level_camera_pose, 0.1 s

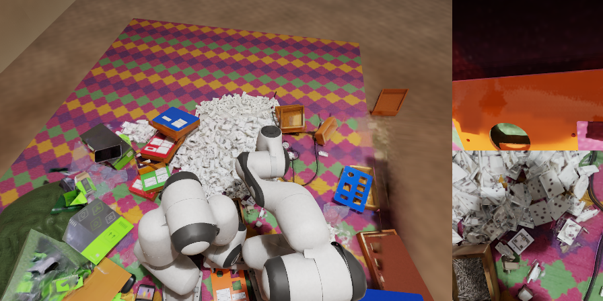R 143 951 535, 0 100 -1, 100 0 7, 77. L -27 1225 187, -21 87 -45, 97 23 -2, 78. Camera 1265, -1 82 57, 100 1 0
R536738384500600499600500507077 L493806297479587455597523498078

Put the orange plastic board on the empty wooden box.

L493808297479587456597523498078
